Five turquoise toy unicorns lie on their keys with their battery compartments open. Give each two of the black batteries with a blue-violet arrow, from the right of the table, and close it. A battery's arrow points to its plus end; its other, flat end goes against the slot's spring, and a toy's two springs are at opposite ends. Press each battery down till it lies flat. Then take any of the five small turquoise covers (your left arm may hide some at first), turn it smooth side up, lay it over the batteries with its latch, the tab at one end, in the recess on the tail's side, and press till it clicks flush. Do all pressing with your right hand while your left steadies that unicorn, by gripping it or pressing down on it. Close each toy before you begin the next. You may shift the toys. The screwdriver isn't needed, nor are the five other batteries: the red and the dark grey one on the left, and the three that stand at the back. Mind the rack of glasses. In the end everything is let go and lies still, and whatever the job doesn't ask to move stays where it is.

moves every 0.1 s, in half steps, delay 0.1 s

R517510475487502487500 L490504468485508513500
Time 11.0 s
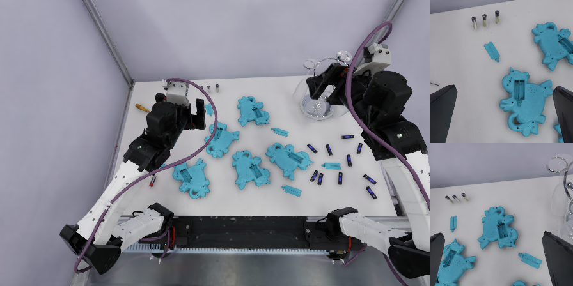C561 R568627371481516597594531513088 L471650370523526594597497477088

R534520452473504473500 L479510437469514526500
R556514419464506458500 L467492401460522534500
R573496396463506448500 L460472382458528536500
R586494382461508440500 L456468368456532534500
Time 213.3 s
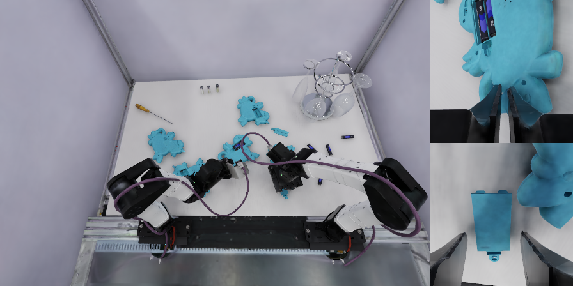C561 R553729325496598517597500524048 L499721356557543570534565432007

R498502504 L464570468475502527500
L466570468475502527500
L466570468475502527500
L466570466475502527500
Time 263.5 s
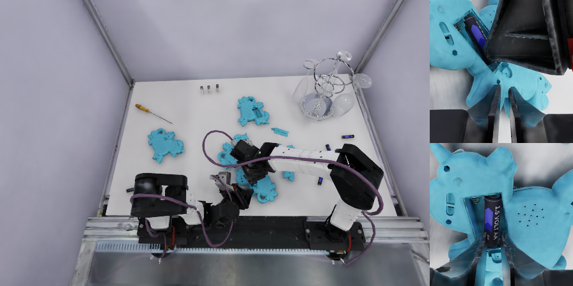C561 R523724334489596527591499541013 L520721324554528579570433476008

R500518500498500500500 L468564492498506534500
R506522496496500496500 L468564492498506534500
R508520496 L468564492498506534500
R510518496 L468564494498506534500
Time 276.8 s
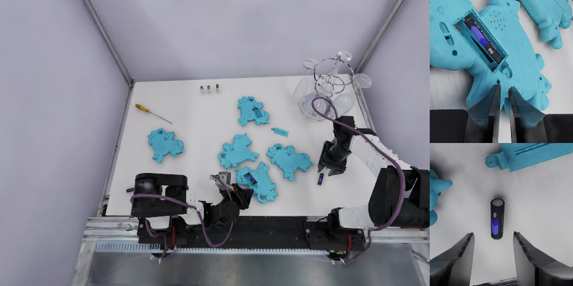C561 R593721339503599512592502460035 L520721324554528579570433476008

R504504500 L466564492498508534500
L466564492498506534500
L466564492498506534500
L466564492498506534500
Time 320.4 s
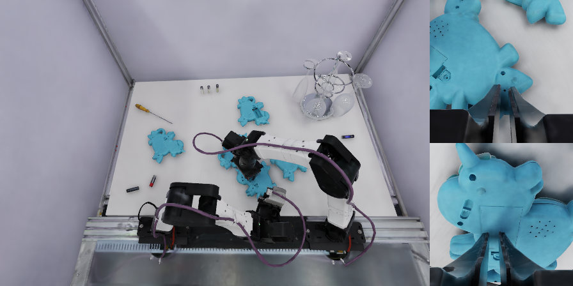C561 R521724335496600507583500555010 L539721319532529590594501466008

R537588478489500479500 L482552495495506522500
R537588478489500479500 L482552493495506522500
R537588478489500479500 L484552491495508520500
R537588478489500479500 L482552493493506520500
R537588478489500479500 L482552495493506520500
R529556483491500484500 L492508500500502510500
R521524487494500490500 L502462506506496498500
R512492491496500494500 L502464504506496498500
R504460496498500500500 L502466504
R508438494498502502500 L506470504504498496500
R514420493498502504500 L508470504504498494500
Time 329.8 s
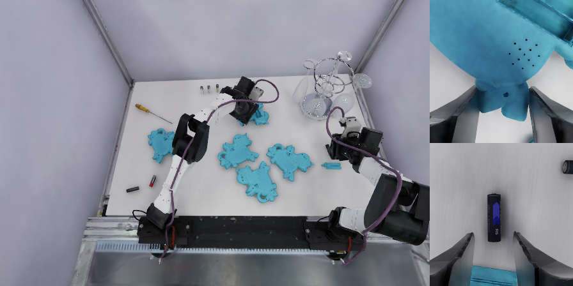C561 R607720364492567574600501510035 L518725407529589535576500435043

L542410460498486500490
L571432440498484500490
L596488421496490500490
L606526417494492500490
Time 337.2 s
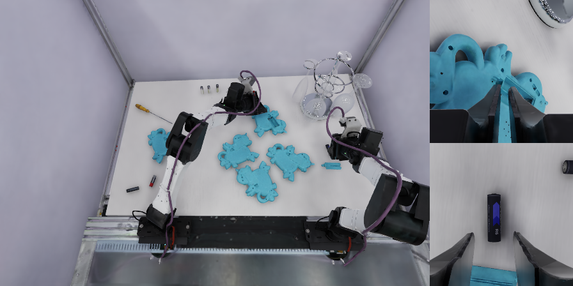C561 R607720364492567574600501510035 L542715413579540546560435454008

L502492500
L502494500
L502494500
L502494500
L502494502
L502494500
L502494500
L502494500
L502494502
L502494502
L502494502
L502494502
R498512504 L500510500500500502500
R498526508 L500526500496502502500
R498534508 L498534500
R498538504 L498544500494502504500
R496534498 L494562492488500509500
R494532494 L487576487485500513500
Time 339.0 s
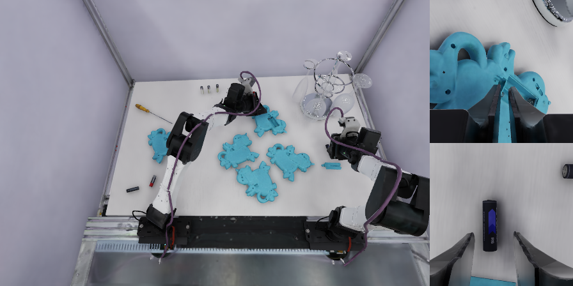C561 R608723366492567574600501510035 L542717413579541546561434455008

R492530492 L481586481481500517500
R492526490 L477596475479498519500
R491524488 L479582477481498517500
R489520489 L479582479483498517500
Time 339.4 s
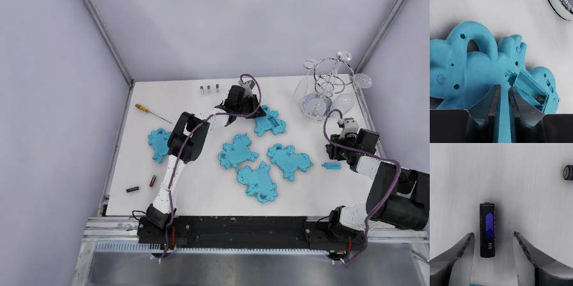C561 R608725367493566575600500510035 L542721412578544544562434457008

R489520487 L477582479483500517500
R489518487 L479582477483500517500
R489520485 L479582477483500517500
R489518487 L479582477481498517500
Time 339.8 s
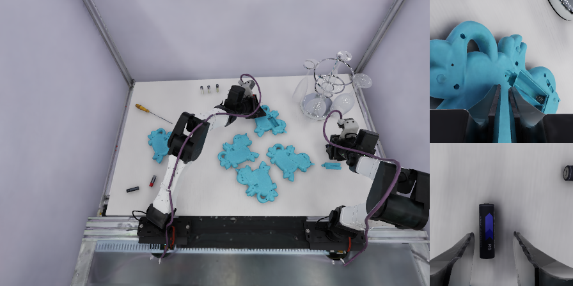C561 R608726366493566575600500509035 L542721412578544544562434457008

R492512492 L479580479483498517500
R496504498 L479578477483500517500
L479578477483500517500
L479578477483500517500
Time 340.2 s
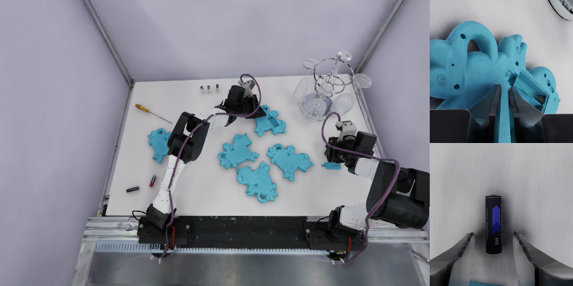C561 R607728365492567574600501510035 L542721412578544544562434457008

L479578477483500515500
L479578477483500515500
R500500498500500500464 L481578477483500517500
R500500500500500500464 L479578477483500517500
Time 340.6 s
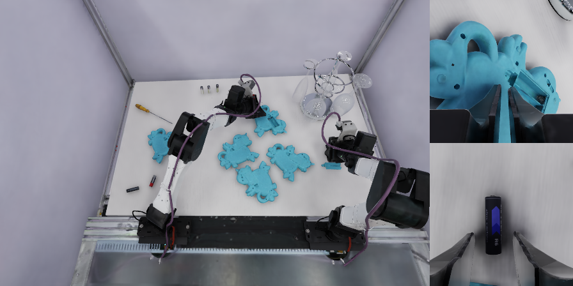C561 R607728365492567574600501510029 L542721412578544544562434457008

R500500500500500500477 L479578477483500515500
R500500500500500500488 L479578477483500517500
R500500500500500500488 L481578477483500517500
R500500500500500500488 L481578477483500517500
R495482488494498502490 L479578477483500515500
R493466478488498505490 L479578477483500515500
R489440475484498505490 L479578477483500517500
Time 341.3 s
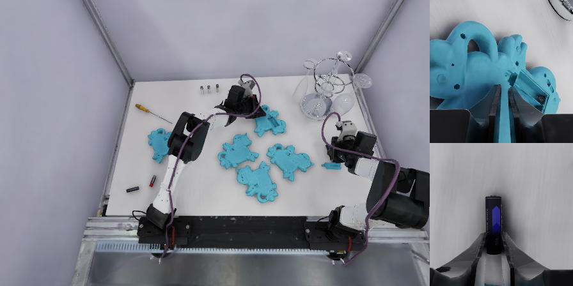C561 R607728364492567573600502510013 L542721412578544544562434457008

R489416483486498503490 L481578477483500517500
R476398491488498501490 L479578477483500517500
R457398490486496499490 L481578477483500517500
R413424490484492499490 L479578477483500515500
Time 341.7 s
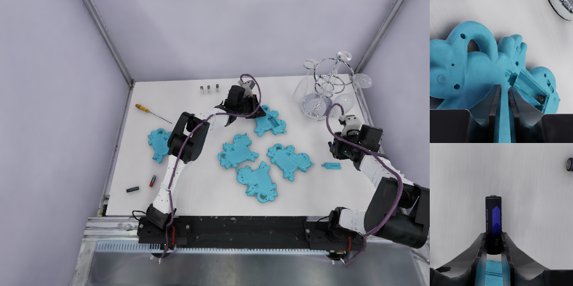C561 R605716363491570571599502511013 L542721412578544544562434457008

R381448492482492499490 L479578477483500515500
R365474519480488499490 L479578477483500517500
R366484549480486497490 L481578477483500517500
R392486591482490495490 L481578477483500515500
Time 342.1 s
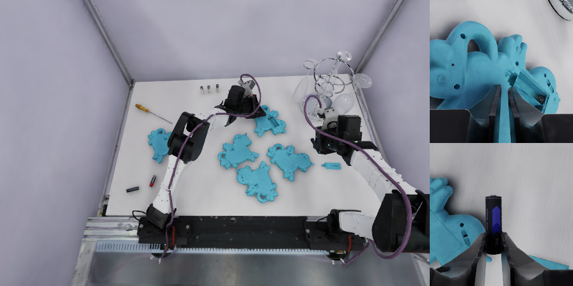C561 R584709364482575564597503524013 L542721412578544544562434457008

R407488613482490493490 L481578477483500517500
R425486614484490491490 L479578477483500517500
R433482607488490491490 L479578477483500517500
R442486591490490490490 L481578477483500515500
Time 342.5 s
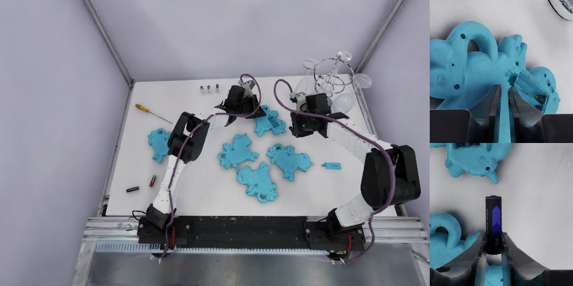C561 R567710382479581554595503532013 L542721412578544544562434457008

R448490579490490492490 L481578477483500517500
R453502572492490492490 L481578477483500517500
R457512570494490492490 L479578477483500517500
R470526548494492492490 L479578477483500515500
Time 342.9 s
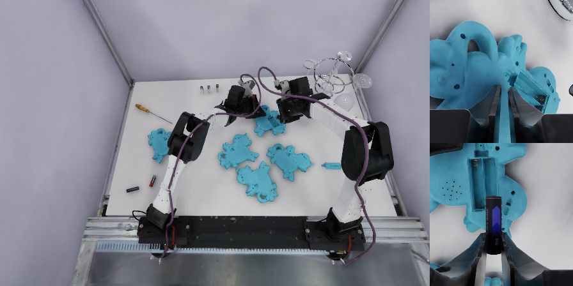C561 R557711397478583550593503537013 L542721412578544544562434457008

R481534529494494492490 L481578477483500517500
R496520510496496494490 L479578477483500517500
R500500508502496494490 L479578477483500517500
R500482510504496496490 L479578477483500517500
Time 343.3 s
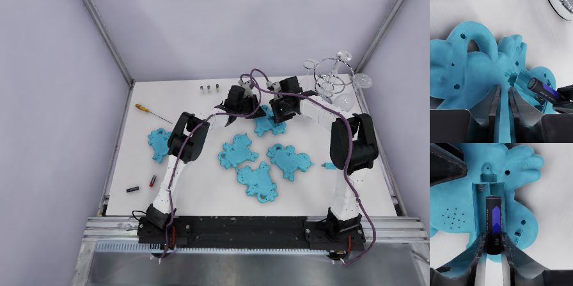C561 R554719400478586546592503538013 L542721412578544544562434457008

R501478512506496498490 L481578477483500515500
R501478512506496498490 L481578477483500517500
R501478512506496498490 L479578477483500517500
R500478510506496498490 L479578477483500517500
R500482508 L481578477483500517500
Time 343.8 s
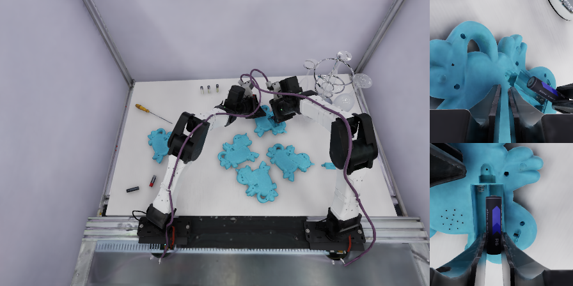C561 R554718401479586546592502539013 L542721412578544544562434457008

R500490502 L479578477483500517500
R500494498 L479578477481500517500
R500496496 L481578477483500517500
R500496498 L481578477483500515500
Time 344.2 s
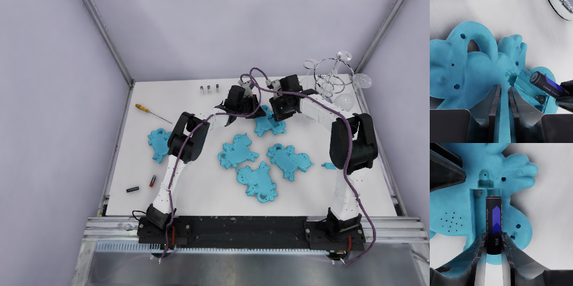C561 R554717402479585547592500540013 L542721412578544544562434457008

R500496498 L479578477483500517500
R500496500 L479578477483500517500
R500496500 L479578477483500517500
R500494500 L479578477483500517500
R500496500 L479578477483500517500
R500496500 L479578477481500517500
R500494500 L479578477481500517500
R500496500 L481578477483500517500
R500496500 L479578477483500517500
R500496500 L479578477483500517500
L479578477483500517500
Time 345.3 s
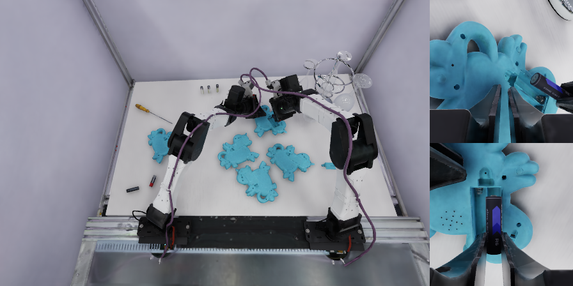C561 R554717401479586547592500540013 L542721412578544544562434457008

L479578477483500517500
L479578477483500517500
L479578477483500517500
L479578477483500517500
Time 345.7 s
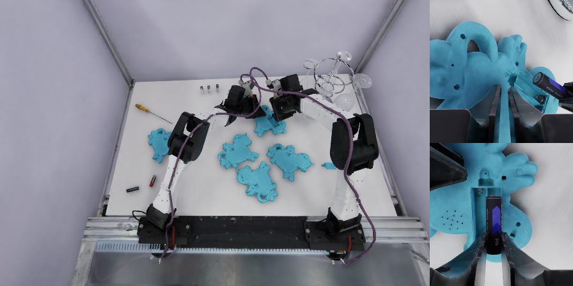C561 R554716402479585548592500540013 L542721412578544544562434457008

R500512496496500500490 L479578477483500517500
R502520492494498498490 L479578477483500517500
R502528492492498498490 L479578477483500517500
R502536490490498496490 L479578477483500517500
R504540490490498496490 L479578477483500517500
R503544488488498497490 L479578477483500517500
R504542490490498496490 L479578477483500517500
R504542490490498496490 L479578477483500517500
R504542490490498496490 L479578477483500517500
R504542490490498496490 L479578477483500517500
R504542490490498496490 L479578477483500517500
R502540490490498496490 L479578477483500517500
R502532490492500498490 L479578477483500517500
R502516492 L479578477483500517500
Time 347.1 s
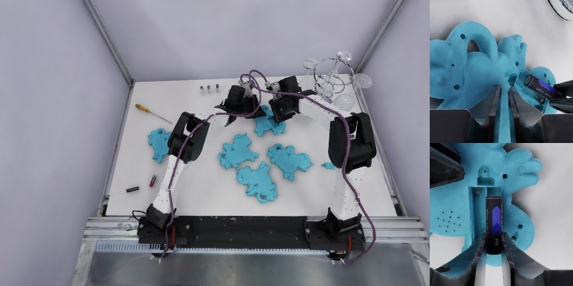C561 R555720401480587545591500541013 L542721412578544544562434457008

R502504496 L479578477483500517500
L479578477483500517500
L479578477483500517500
L479578477483500517500
L479578477483500517500
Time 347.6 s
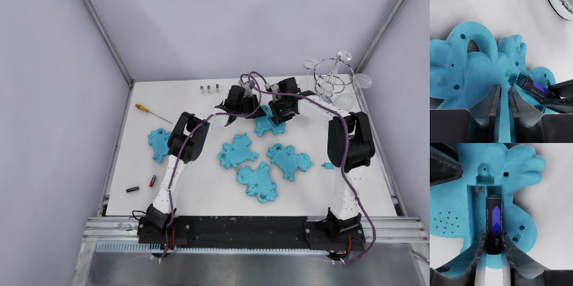C561 R555722400480588544591501541013 L542721412578544544562434457008

R495492512506500504490 L479578477483500517500
R489486527512500505490 L479578477483500517500
R486478537518500507490 L479578477483500517500
R482470547522500509490 L479578477483500517500
R484472543520500507490 L479578477483500517500
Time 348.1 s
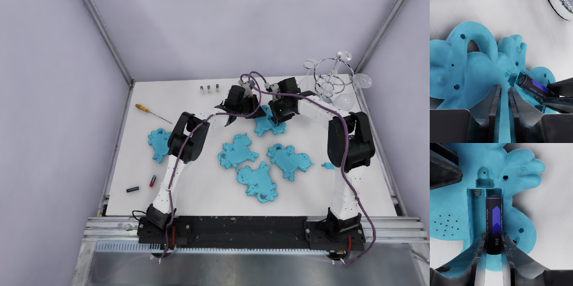C561 R554721402479587545591500541013 L542721413578544544562434457008

R488474535516500505490 L479578477483500517500
R491482524512500503514 L479578477481500517500
R495488516508500502509 L479578477481500517500
R496480510508500502507 L479578477481500517500
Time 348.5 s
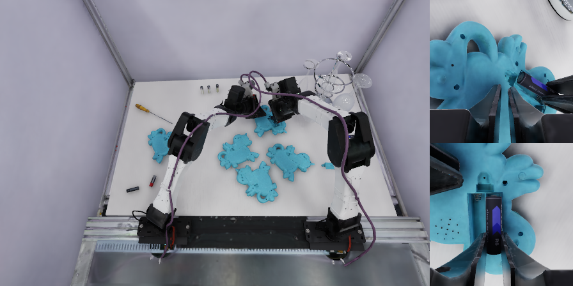C561 R554721402479586546591500541018 L542721413578544544562434457008

R500470504506500502500 L479578477483500517500
R498464502506500504500 L479578475483500517500
R498456500508500504500 L479578475483500517500
R498456500508500504500 L479578477483500517500
R498458502508500504500 L479578475481500517500
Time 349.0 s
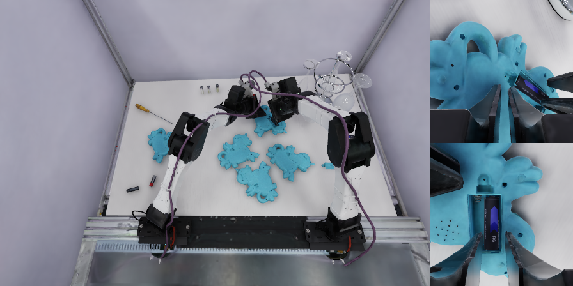C561 R554720402479586547591500541021 L542721413578544544562434457008

R498462502506500504500 L479578477483500517500
R498468502504500504500 L479578475483500517500
R498470500 L479578475483500517500
R498472502504500504486 L479578475481500517500
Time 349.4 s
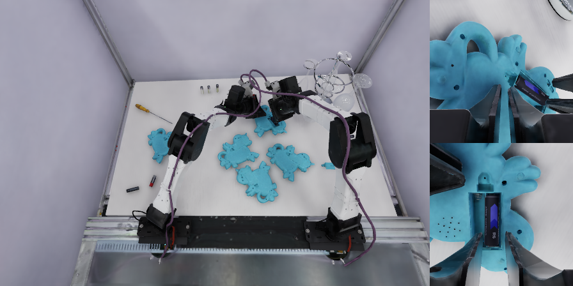C561 R554719402479586547591500541021 L542721413578544544562434457008

R496476504504500504486 L479578477481500517500
R498490504502500502491 L479578477483500517500
R498508502498500500500 L479578477483500517500
R500522500496500500500 L479578475483500517500
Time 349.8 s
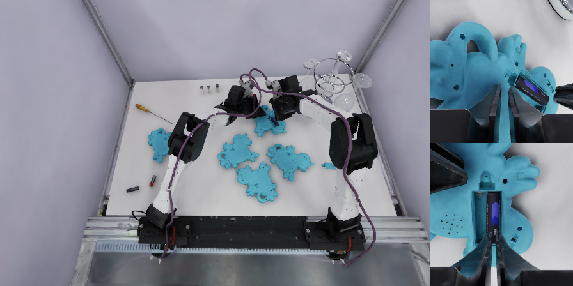C561 R554718402478585548591500541004 L542721413578544544562434457008

R500532498494500498500 L479578475483500517500
R496540502494500498500 L479578475483500517500
R496550506494500498500 L479578477483500517500
R505582480480500495500 L479578477481500517500
R514606455467500490500 L479578475483500517500
R523618429457500486500 L479578477483500517500
R531634402447500483500 L479578477481500517500
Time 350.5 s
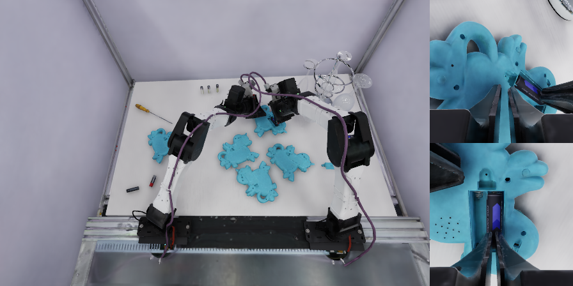C561 R554722401479587544591501541004 L542721413578544544562434457008

R531630404449500482500 L479578477483500517500
R500500500500500500500 L479578475481500517500
R500500500 L479578475481500517500
L479578475481500517500
R500504498 L479578477481500517500
R500504498 L479578475481500517500
R500488498 L479578475481500517500
R500472498 L479578475481500517500
R507462478 L479578477481500517500
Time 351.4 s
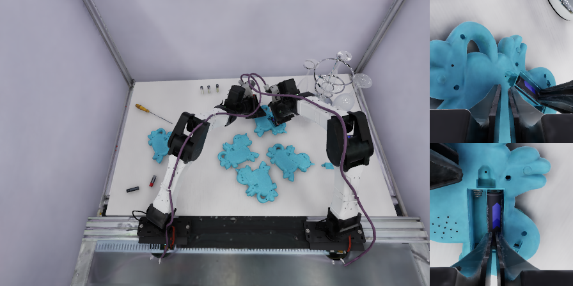C561 R554724401479588543591501541004 L542721413578544544562434456008

R514454457 L479578475481500517500
R521442433504502502500 L479578475481500517500
R526440415504504504500 L479578475481500517500
R533440404510508510540 L479578475483500517500
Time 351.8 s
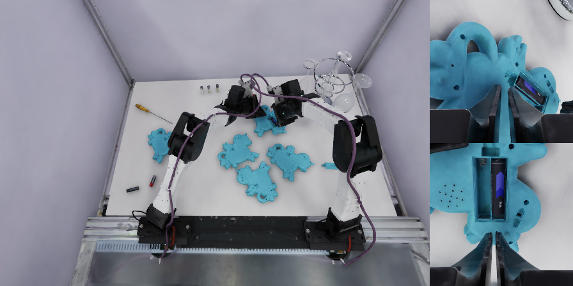C561 R557718393479588543591501541004 L542721413578544544562434457008

R537442402517512515540 L479578475483500517500
R561448399523516521540 L479578477483500517500
R580448408529518525527 L479578475481500517500
R611456433535518524523 L479578475481500517500
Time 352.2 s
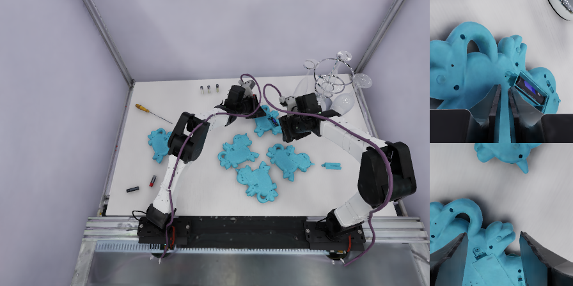C561 R564711372477585548592504538053 L542721413578544544562434457008

R628466454539516522511 L479578475481500517500
R644476489543512516500 L479578475481500517500
R651482511545510510500 L479578475481500517500
R653480551546510504500 L479578475481500517500
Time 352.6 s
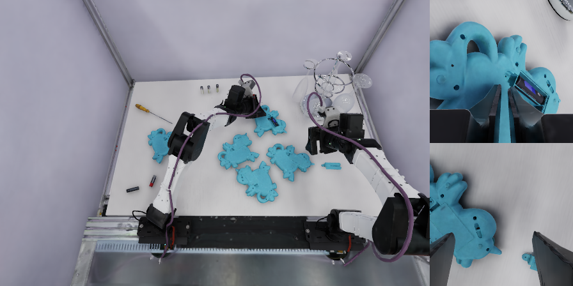C561 R588707362479573565597508523070 L542721413578544544562434457008

R652478579548510502500 L479578475481500517500
R645480605548508496500 L479578475483500517500
R644486619546508492500 L479578475481500517500
R626488618545506486500 L479578475481500517500
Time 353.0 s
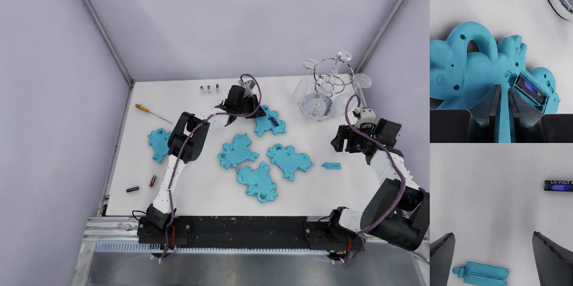C561 R613709367487563577599508510070 L542721413578544544562434456008

R616484615545506482500 L479578475481500517500
R584492590541504482500 L479578475481500517500
R564504571533504484500 L479578475481500517500
R538522548523502489500 L479578475481500517500
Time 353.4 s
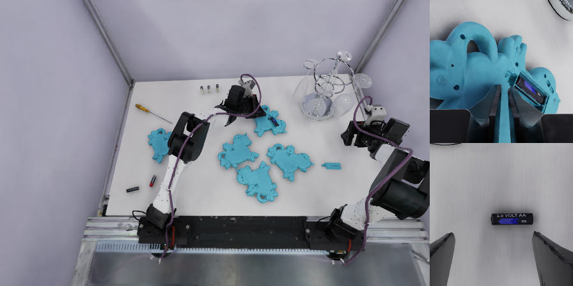C561 R627714378493553584600504505070 L542721413578544544562434456008

R521544527514500495500 L479578475483500517500
R511540513508500500500 L479578475483500517500
R508524510 L479578475481500517500
R511500513508500500500 L479578475481500517500
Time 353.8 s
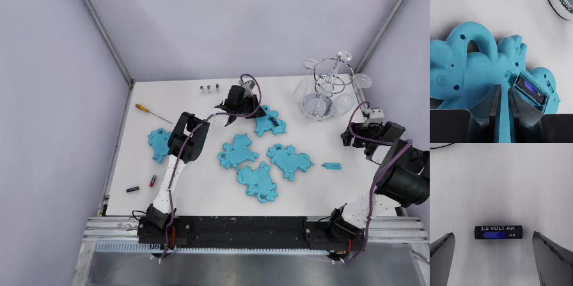C561 R629721381495550586600501505070 L542721413578544544562434456008

R511494513508500500500 L479578475481500517500
R509498512506500500500 L479578475481500517500
R506500510 L479578477481500517500
R506500508 L479578475483500517500
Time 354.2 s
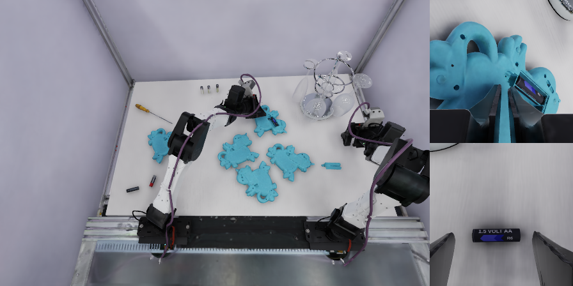C561 R630720382495548587600500505070 L542721413578544544562434456008

R504502506 L479578475483500517500
R502500504 L479578475481500517500
R502498504 L479578477481500517500
R500496502 L479578475481500517500
